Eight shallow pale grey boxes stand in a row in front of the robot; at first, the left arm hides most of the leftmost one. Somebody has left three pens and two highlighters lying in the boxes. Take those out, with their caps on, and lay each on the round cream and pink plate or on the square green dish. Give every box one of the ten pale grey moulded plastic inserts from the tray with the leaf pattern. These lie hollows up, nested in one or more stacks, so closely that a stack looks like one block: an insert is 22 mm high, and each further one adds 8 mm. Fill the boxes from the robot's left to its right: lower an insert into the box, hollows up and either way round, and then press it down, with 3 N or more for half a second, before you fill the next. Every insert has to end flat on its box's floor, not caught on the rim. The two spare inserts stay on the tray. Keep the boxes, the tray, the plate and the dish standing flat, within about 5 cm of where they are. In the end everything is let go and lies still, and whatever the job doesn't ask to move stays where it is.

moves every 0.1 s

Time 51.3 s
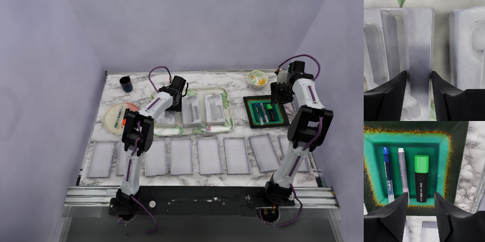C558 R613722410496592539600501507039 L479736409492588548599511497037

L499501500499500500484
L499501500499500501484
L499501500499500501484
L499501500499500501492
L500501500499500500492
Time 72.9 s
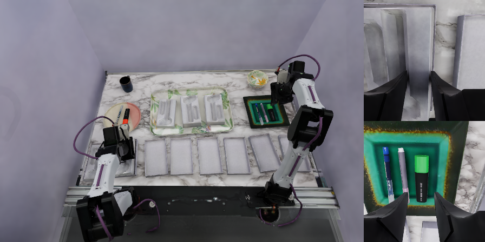C558 R613722410496592538600501507039 L430735343502587549599492509041

L499505491497497502510
L499497494497497502500
L501496494497497501492
L503496494497497501492
L503499493497497501484
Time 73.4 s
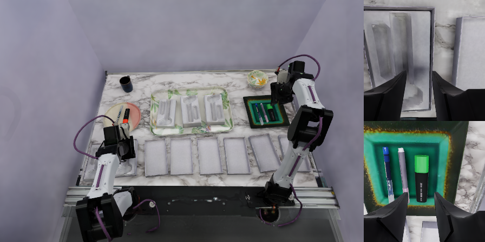C558 R613722410496592538600501507039 L430733344502587550599493509038

L502502492497497501484
L500503492497497501484
L499502493497497501484
L499503493497497501486
L499503493497498501490
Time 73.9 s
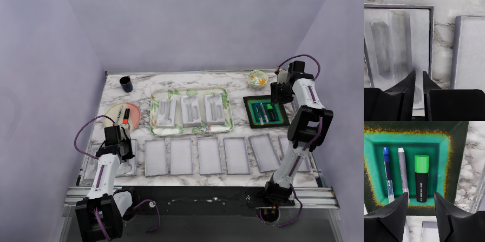C558 R613722410496592538600501507039 L430733343501587549599493510010

L499502494498498501500
L500502495
L500502496
L500502497
L500503498
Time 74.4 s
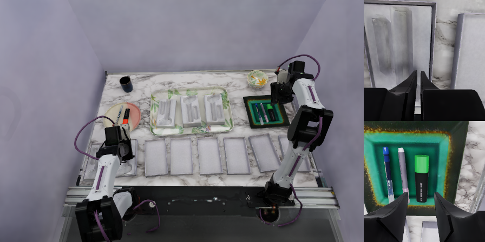C558 R613722410496592538600501507039 L430733342499588548599494511006

L501514495497500499500
L501524493496500499500
L501526493496500499500
L501523495
L500516498499500500500
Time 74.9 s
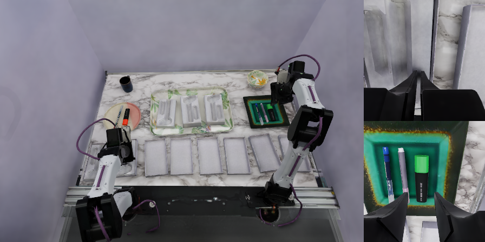C558 R613722410496592538600501507039 L430737340500589545599494512006

L501519495498500499500
L502521493497501499500
L502523491496502498500
L503521492497502497500
L503521492497503497500
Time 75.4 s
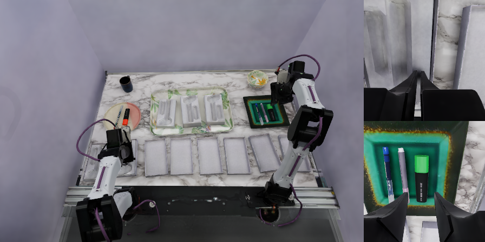C558 R613722410496592538600501507039 L430737341500588547599494512006

L504521492497503497500
L504521492496503497500
L504521492496503497500
L504521492496503497500
L504521492496503497500
L504521492496503497500
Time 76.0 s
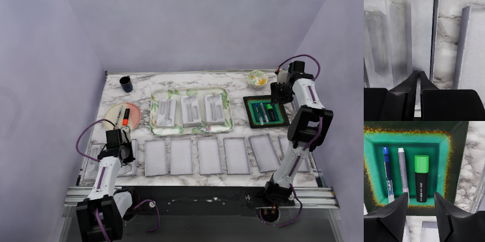C558 R613722410496592538600501507039 L430737341500588547599493512006

L504521492496503497500
L504521492496503497500
L502496497498502499500
L499472503501500501500
L508460511500499501500
L516453519499497502500
L535462539501498501511
L548477550501497500511
